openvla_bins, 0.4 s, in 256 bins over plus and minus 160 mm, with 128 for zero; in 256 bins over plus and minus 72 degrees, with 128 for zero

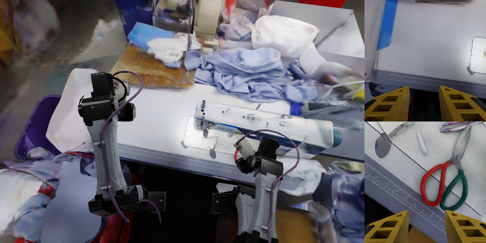R 271 168 867, -7 7 99, 87 -48 10, 36. L -211 -36 735, 2 -2 100, 100 3 -2, 29. Camera 1045, 1 -46 -89

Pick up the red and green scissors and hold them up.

129 143 157 129 127 127 96 128 128 128 128 128 128 79
